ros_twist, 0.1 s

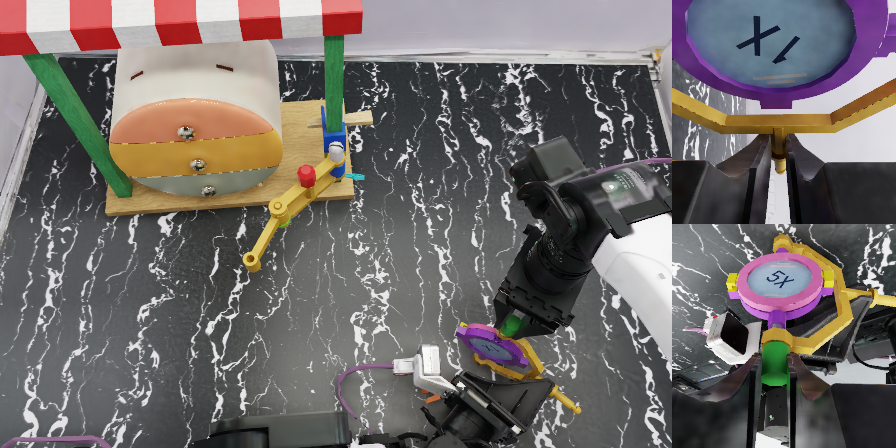R 210 -198 169, 0 2 -100, -50 -87 -1, 18. L 154 -246 76, 77 -63 1, -1 0 100, 11. Camera -7 10 853, 44 1 -90, 3 -100 0

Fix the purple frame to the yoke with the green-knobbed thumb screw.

right_twist: {linear: {x: -0.004, y: -0.004, z: 0.000}, angular: {x: 0.01, y: 0.00, z: -1.01}}
right_gripper: {position: 0.000}
left_twist: {linear: {x: 0.011, y: 0.008, z: 0.018}, angular: {x: -0.04, y: 0.00, z: 0.07}}
left_gripper: {position: 0.000}
